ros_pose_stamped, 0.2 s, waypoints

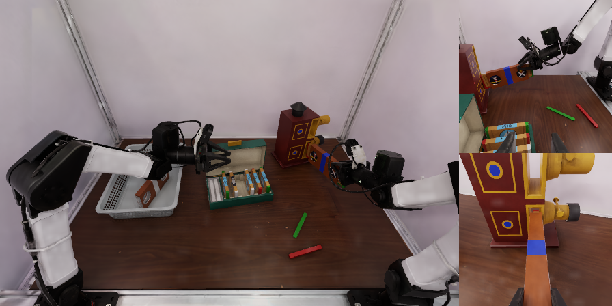R 403 -380 129, 90 29 -33, 31 -95 0, 21. L 333 18 225, 0 -100 -6, -100 0 1, 31. Camera -176 10 659, 77 0 -63, 0 -100 0
right_pose: {position: {x: 0.4030, y: -0.3802, z: 0.1291}, orientation: {x: -0.805, y: -0.127, z: -0.573, w: 0.090}}
right_gripper: {position: 0.0210}
left_pose: {position: {x: 0.3329, y: 0.0182, z: 0.2248}, orientation: {x: 0.516, y: -0.514, z: 0.482, w: 0.487}}
left_gripper: {position: 0.0314}

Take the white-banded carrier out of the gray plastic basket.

right_pose: {position: {x: 0.4108, y: -0.3784, z: 0.1272}, orientation: {x: -0.805, y: -0.123, z: -0.573, w: 0.090}}
right_gripper: {position: 0.0000}
left_pose: {position: {x: 0.3328, y: 0.0182, z: 0.2248}, orientation: {x: 0.516, y: -0.514, z: 0.482, w: 0.487}}
left_gripper: {position: 0.0319}
